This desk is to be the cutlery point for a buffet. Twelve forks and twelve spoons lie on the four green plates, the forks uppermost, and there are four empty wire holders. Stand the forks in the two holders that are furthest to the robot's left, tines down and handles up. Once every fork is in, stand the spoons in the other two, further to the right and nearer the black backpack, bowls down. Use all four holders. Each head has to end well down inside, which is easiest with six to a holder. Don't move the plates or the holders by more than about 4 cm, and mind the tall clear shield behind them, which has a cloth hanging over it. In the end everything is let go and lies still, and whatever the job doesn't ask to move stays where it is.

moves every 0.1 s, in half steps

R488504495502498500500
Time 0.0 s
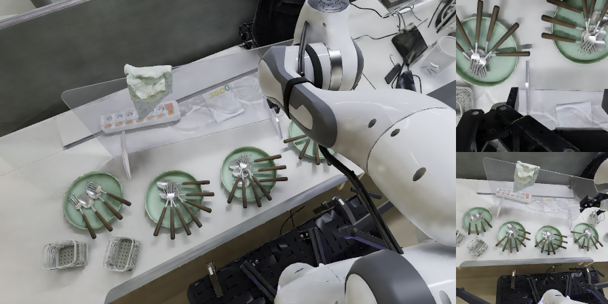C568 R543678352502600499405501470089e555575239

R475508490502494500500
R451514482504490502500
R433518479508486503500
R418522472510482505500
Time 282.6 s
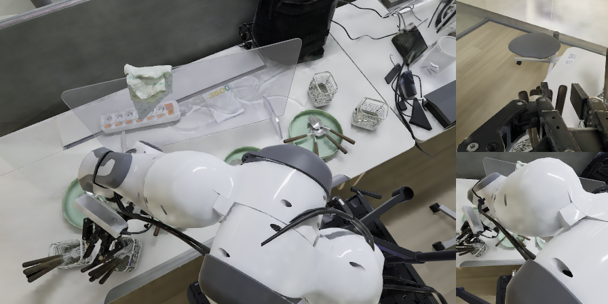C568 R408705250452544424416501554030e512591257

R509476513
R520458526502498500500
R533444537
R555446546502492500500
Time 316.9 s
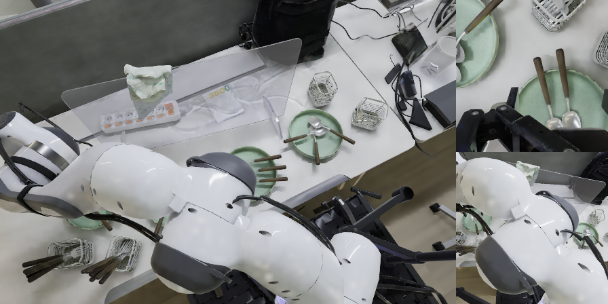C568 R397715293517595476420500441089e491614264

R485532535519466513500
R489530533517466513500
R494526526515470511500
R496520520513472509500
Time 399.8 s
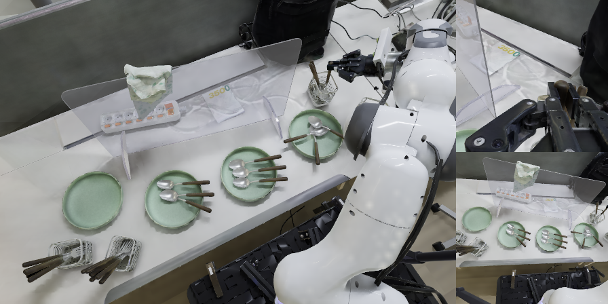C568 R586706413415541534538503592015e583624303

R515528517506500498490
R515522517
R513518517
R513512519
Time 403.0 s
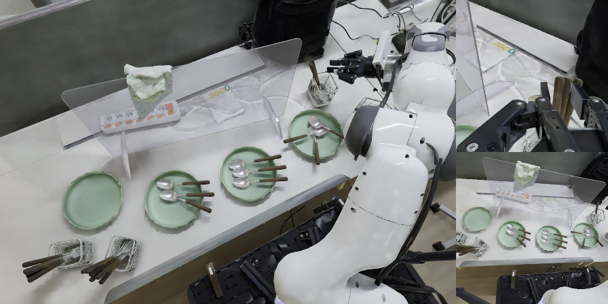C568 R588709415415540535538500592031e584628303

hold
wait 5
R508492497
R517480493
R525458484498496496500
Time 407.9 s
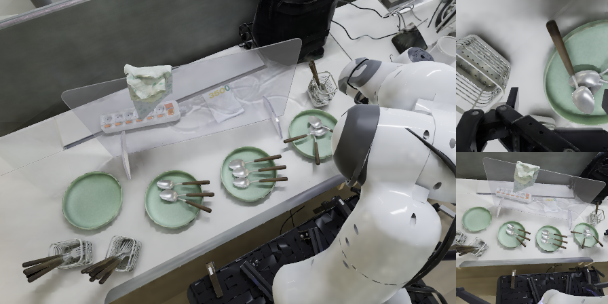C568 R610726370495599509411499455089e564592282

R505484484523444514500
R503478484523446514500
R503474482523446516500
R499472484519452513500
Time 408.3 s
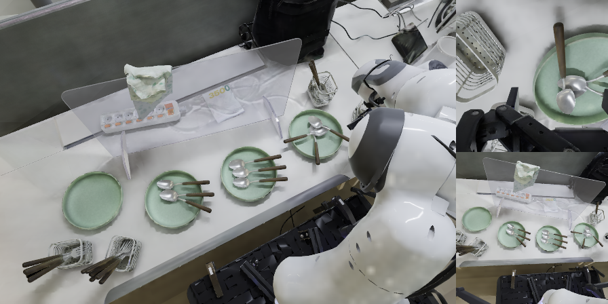C568 R611724367485598516425500434089e569590278

R495470484515458513500
R493472489511468511500
R490474493509474511500
R490480497505484508500
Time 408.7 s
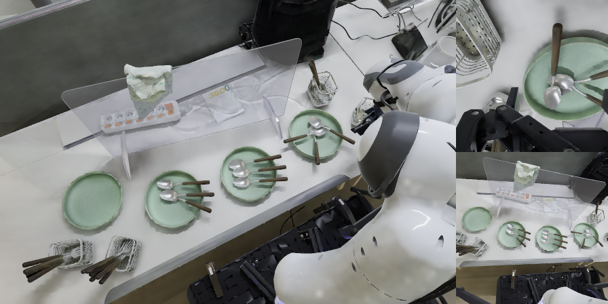C568 R611722365479596518436500423089e571589276

R492484501504490506500
R494488504504494504500
R496488504504494504500
R498488504504494504500
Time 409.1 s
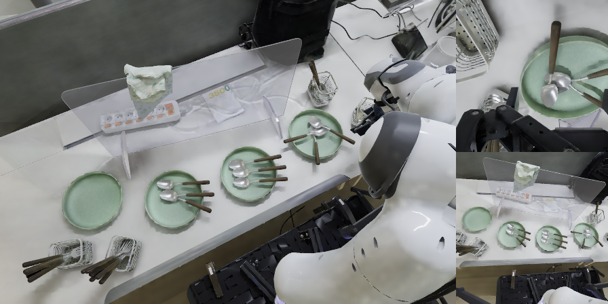C568 R610722365477596518437500422089e571589275

R500488504504496504500
R500488502
R502492504
R500496504
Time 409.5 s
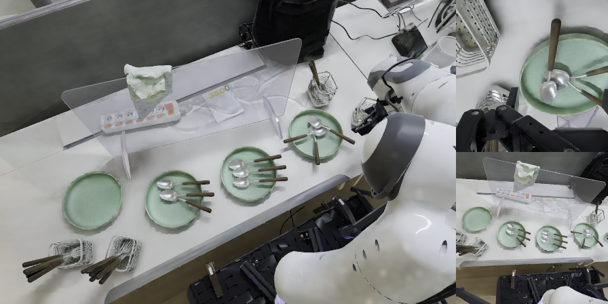C568 R610720365476595519438500421089e571588274

R500500504
R500502504
R500502504
R502502504
R502502502
R504502502
R502502502
R502502502
R502502502
R502504502
R502504502
R502504500
R502504500
R502504500
R502504502
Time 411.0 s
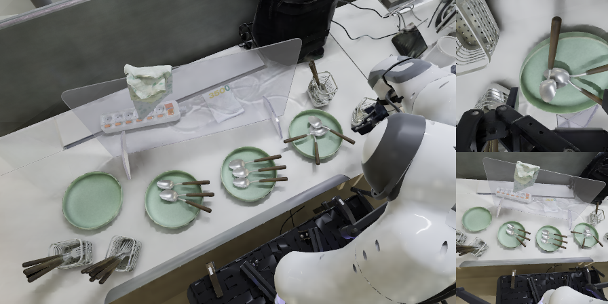C568 R610720365475595519439500421089e571588274

hold
hold
hold
hold
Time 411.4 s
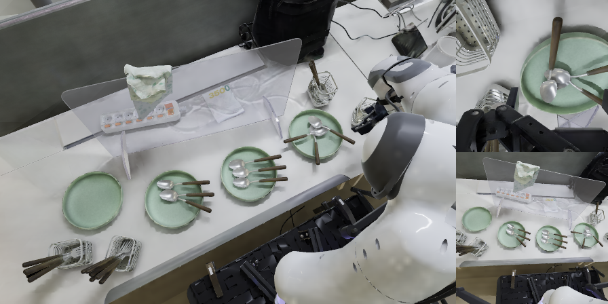C568 R610721365475595519439500421089e572589275

hold
R505518492500500500460
R509536487500500500460
R514560479500500500460
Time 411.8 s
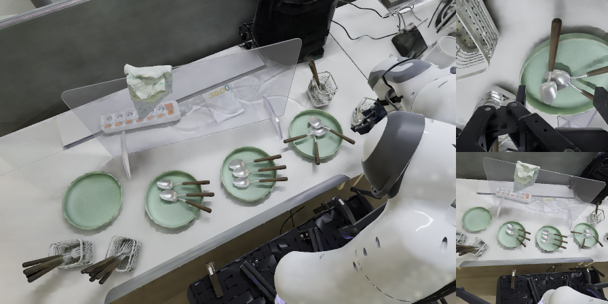C568 R610723365474595519438499421070e572589276

R518576473500498498462
R522586472500498496472
R522590474500498496482
R516586479502498496492
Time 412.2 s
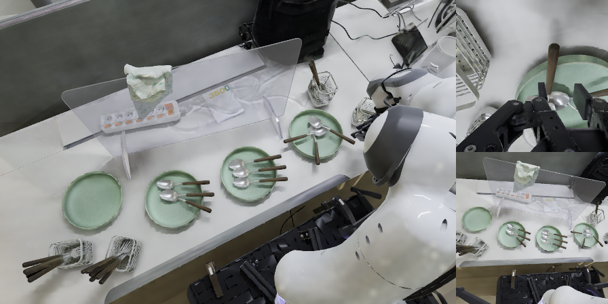C568 R613733361474595518438498422036e575593280

R511576485502498496500
R509562493504496496500
R506538498504496494500
R506530504504498494500
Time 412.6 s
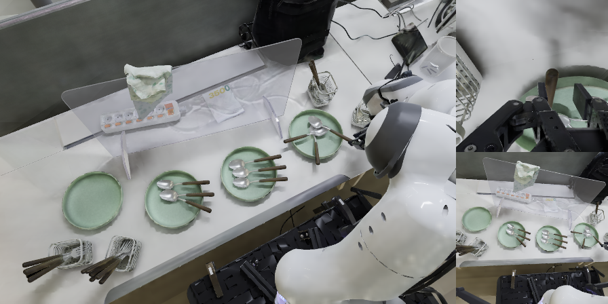C568 R614744358474595517438497422036e578598284

R504524506504498496500
R502524506504498496500
R504524506504498496500
R506522504504498496500
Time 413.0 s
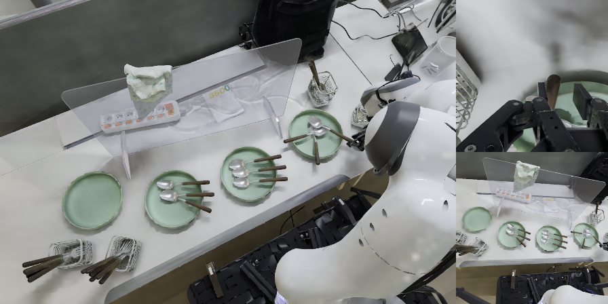C568 R614746358474595518438498422036e579599286

R504522504
R504522506504498496500
R504522506504498496500
R504516506502498496500
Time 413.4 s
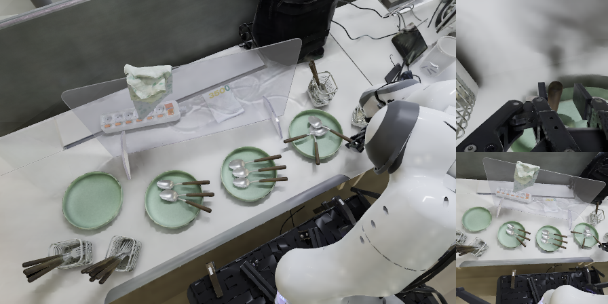C568 R614750358474595518438498422036e580601287

R504510506502498496500
R504506506502498496500
R504502504504498496500
R502502504504498496500
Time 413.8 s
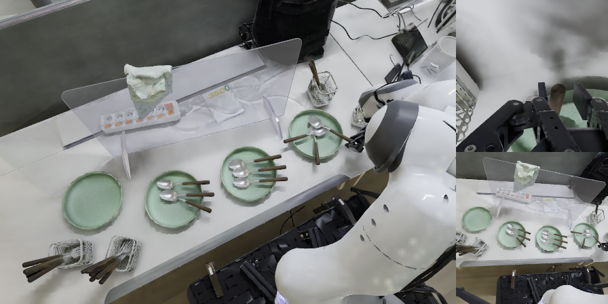C568 R614750359474595518438498422036e581602288

hold
hold
R500502496
R498500494
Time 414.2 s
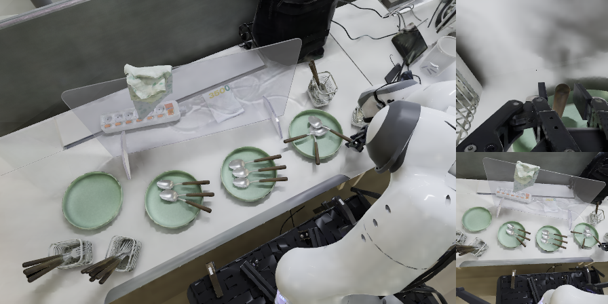C568 R614751360475595519438500421036e581602288

R498500494
R496498494
R496498496
R498498498
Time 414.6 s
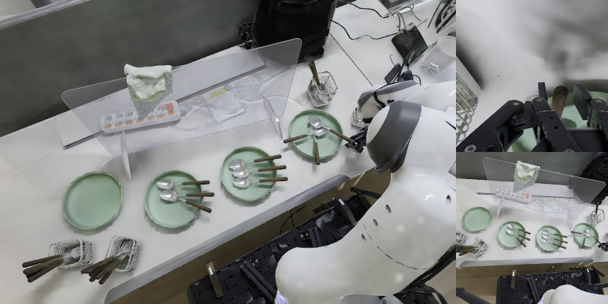C568 R614751359475595519439500421036e581602288

R498496498
R500496498
R500496498
R500496500
R500496500
R500496500
R500496500
R500496500
R500496500
R498496498
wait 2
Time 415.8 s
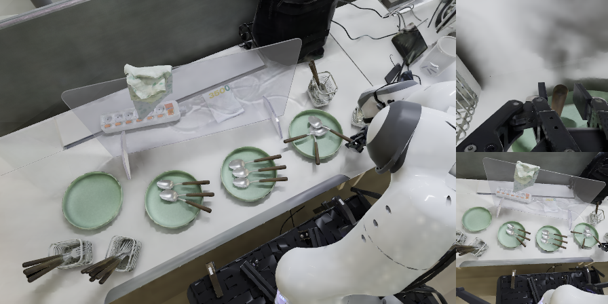C568 R614751359475595519439500421036e581602287

hold
hold
hold
hold
R500500502498500500464
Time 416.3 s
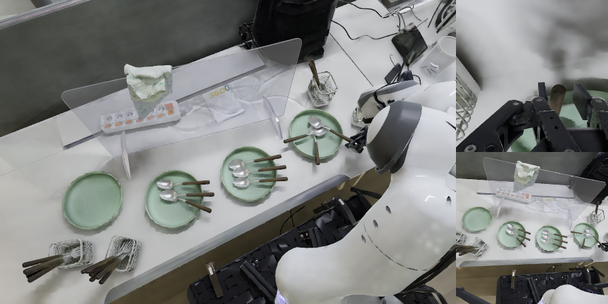C568 R614751359475595519439500421034e581602287

R500500502498500500464
R500500502500500500468
R500500502498500500479
R500500502498500500485
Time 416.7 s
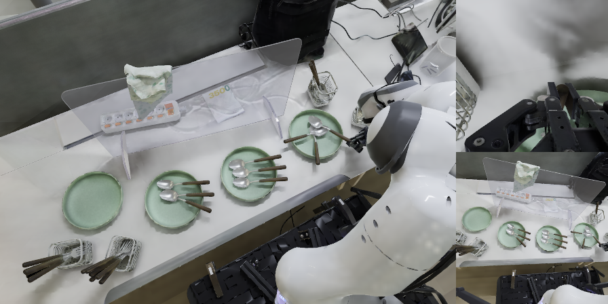C568 R614750359475595519439500421015e581602287

R500500502498500500485
R502500502498500500485
R502500500
hold
hold
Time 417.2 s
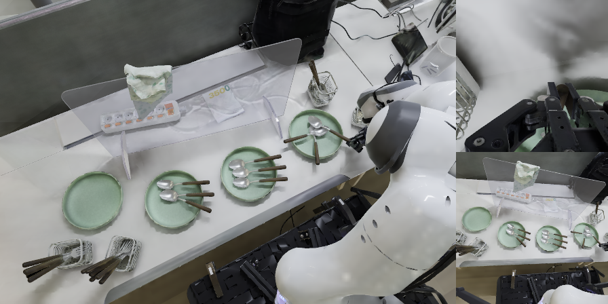C568 R614750359476595519439500421015e581602287

hold
R502494502
R500486502
R500470502
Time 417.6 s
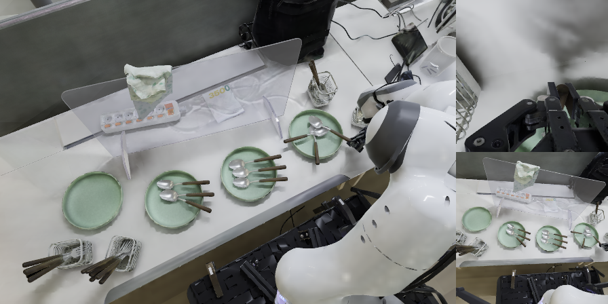C568 R614750359476595518439499421015e580601287

R498456502
R498436500500504500490
R496422498500510498490
R492410493498522496490
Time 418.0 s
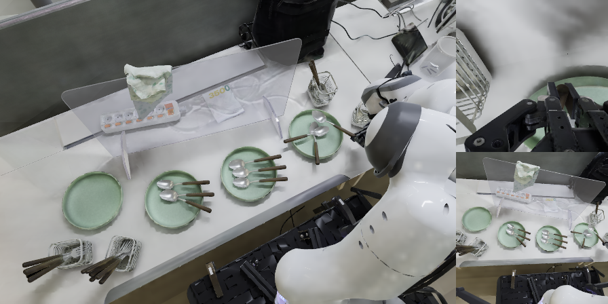C568 R616742361477596519436500423015e578597284

R487404489494532496490
R481408487492542493490
R481414487490548493490
R481426489489552491490
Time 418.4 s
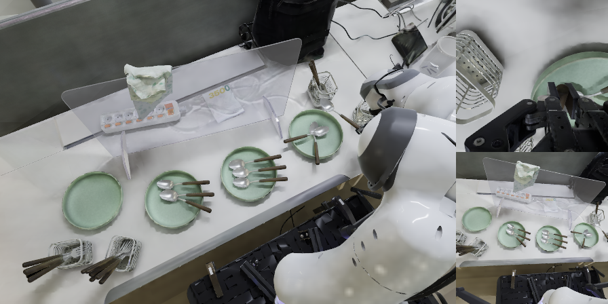C568 R615728361484597519421499438015e571590278

R483436491489554491490
R484444499487554491490
R486450503487554491490
R487456509485552491490
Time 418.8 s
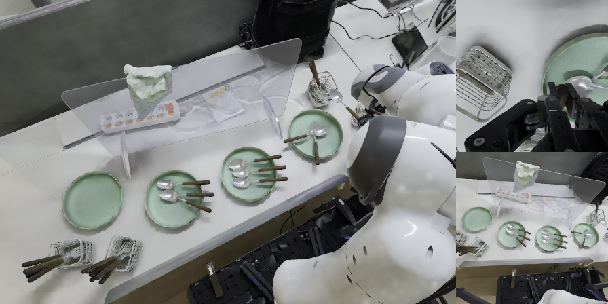C568 R613720362493599515409500459015e566587273

R485458513482552495490
R486460521482552497490
R488458531480552496490
R491460537480552496490
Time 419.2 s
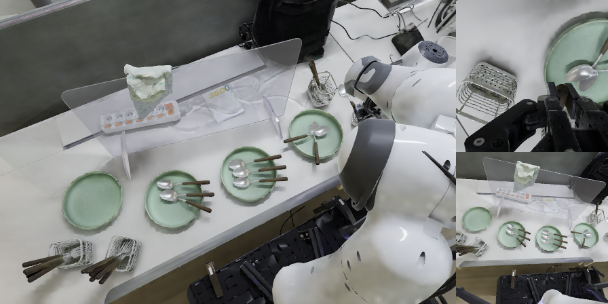C568 R610713364499600506401499488015e562585272

R491464541478552498490
R492470548478550498490
R494478552476550500490
R496484556474550500490
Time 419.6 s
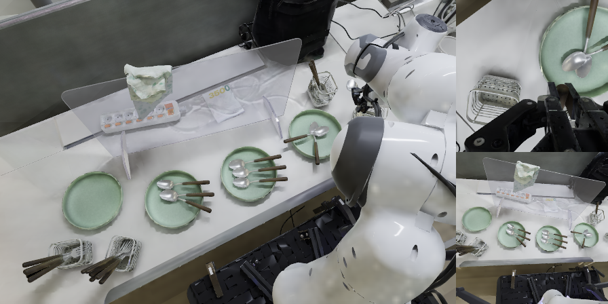C568 R607705368498600495401498515015e560587275

R495488560474550502490
R495490564474550504490
R493492568475548506490
R489494569477548510490
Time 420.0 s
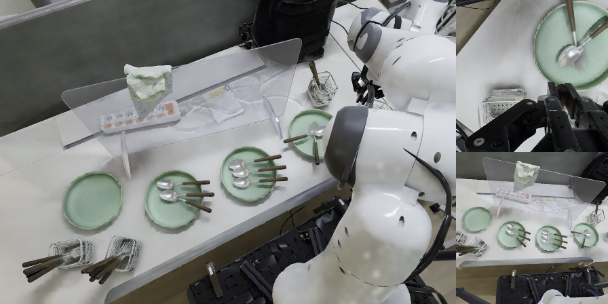C568 R605700374493598483409501541015e560592283

R487494571479550512490
R486494573479550514490
R486496573481550517490
R486496573481548519490
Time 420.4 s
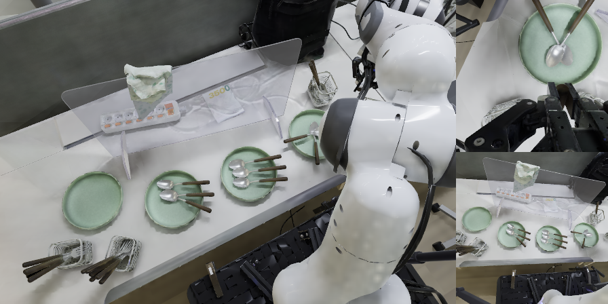C568 R603696380483596476423502563015e563601292

R486498573482548521490
R484500573484548523490
R484500573486548523490
R482500573488548525490
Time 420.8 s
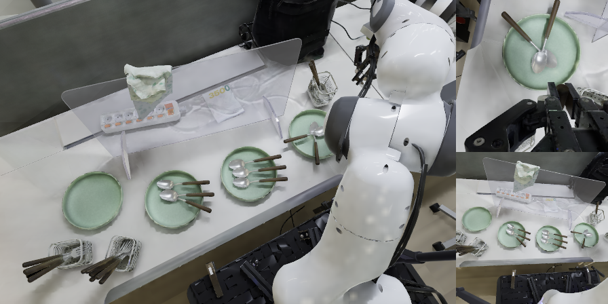C568 R601692387468591474442502581015e569611299

R483500571490548527490
R481500571492548527490
R483500567492548529490
R481500565494548530490
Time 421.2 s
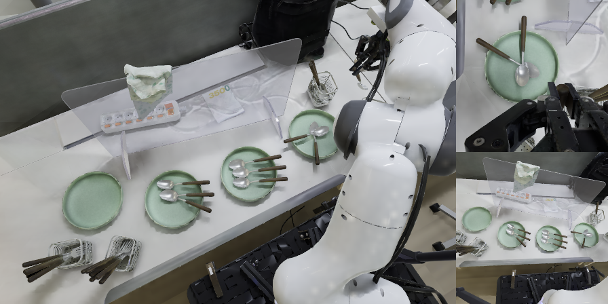C568 R598690393454586479462503592015e576620303

R481498563496548530490
R481498561500548532490
R482496559500548532490
R480494559504550532490
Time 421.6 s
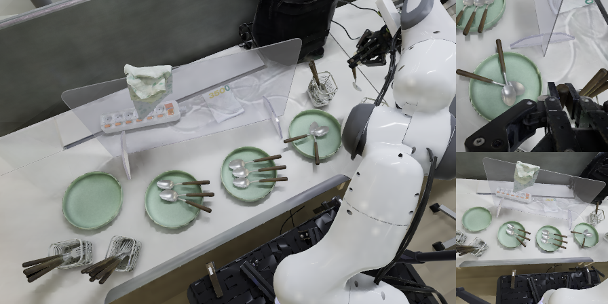C568 R596688400439579490488503599015e582624303

R481496561506552533490
R478498558508554533490
R472496552507554535490
R464492549509554535490
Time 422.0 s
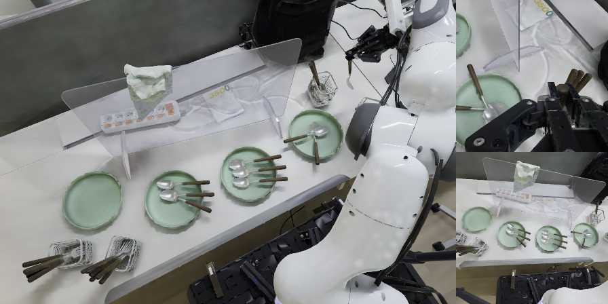C568 R595688409430571508513501599015e582622302

R461490543510550533490
R462490531508540527490
R462494521506532521490
R465498517507524517490
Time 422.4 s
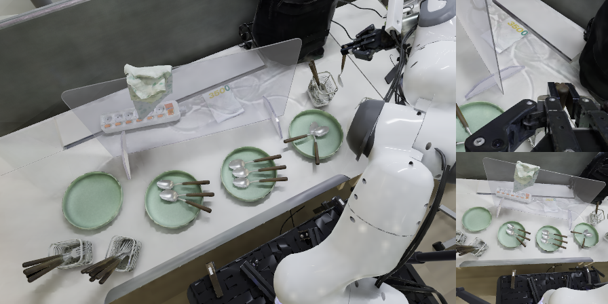C568 R591687413426563522529501596015e580616299

R467500518507520515490
R471504516505518512490
R477504514505516510490
R479504514505514508490
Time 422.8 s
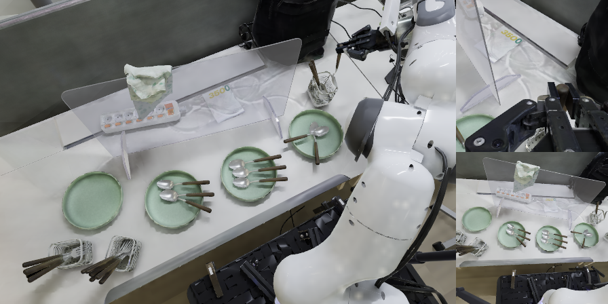C568 R588687415425561526534501594015e578614298

R479504514505512508490
R481504513506510506490
R485502511506508506490
R489502509504508506490
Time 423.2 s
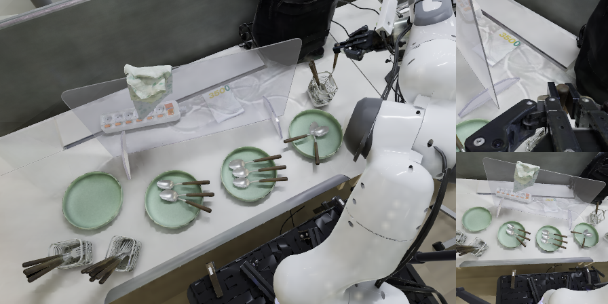C568 R586688415425560528536502593015e577613298

R493500510506508506490
R495500510506508506490
R495500510506508504490
R496502506504506504490
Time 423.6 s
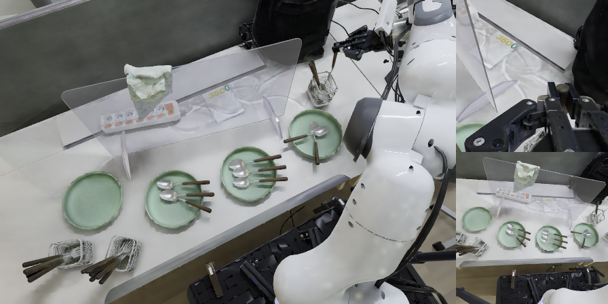C568 R585688417425559530538501592015e577612298

hold
hold
hold
hold
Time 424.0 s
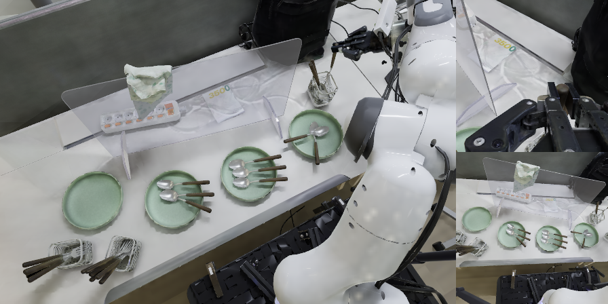C568 R585688417425558531540502592015e577612297

hold
hold
hold
hold
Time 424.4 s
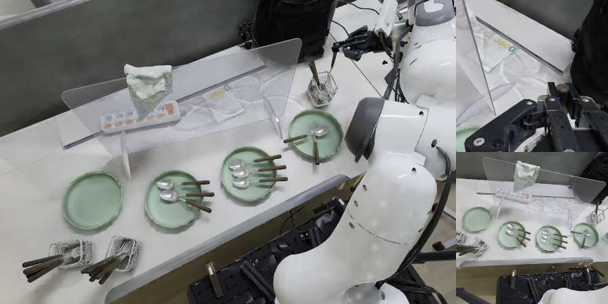C568 R585688417425558532539501592015e577611297

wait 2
R502518502
R502532502
R506552502
R510566503
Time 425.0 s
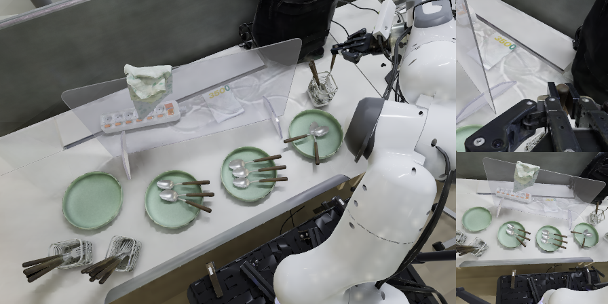C568 R585691416425558531539501592015e577612298

R512574503
R514572503
R512558505
R510548507
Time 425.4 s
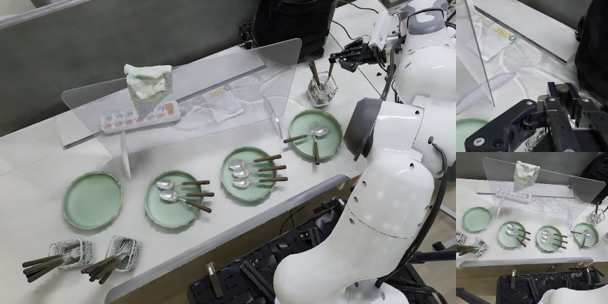C568 R586700415425558531539501592015e579615299

R510538507
R509532509
R509530509
R507526509
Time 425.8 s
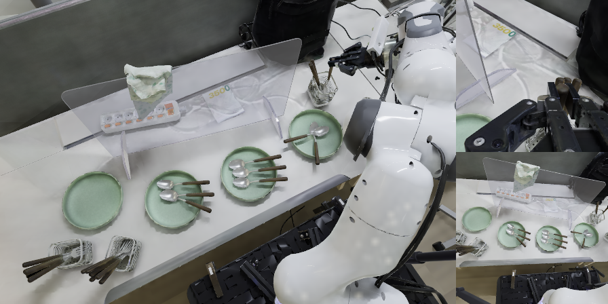C568 R587704415425558531539501592015e579617300

R507526509
R507528509
R507528509
R507524511
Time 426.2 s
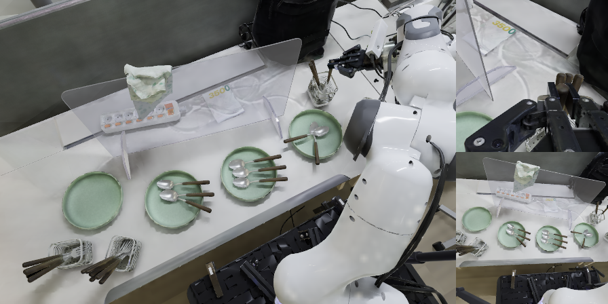C568 R587706414425558531539501592015e579618301

R507518511
R507512511
R507510511
R505510512
